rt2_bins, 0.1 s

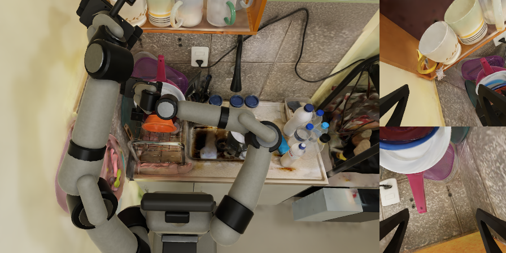R 425 158 537, 77 18 -61, -1 96 28, 89. L 403 168 822, 89 7 -45, -25 -76 -60, 89. Camera -105 -28 1190, 48 1 -88, 3 -100 1

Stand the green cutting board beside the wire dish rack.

0 128 128 129 128 128 128 0 128 128 128 128 128 128 2
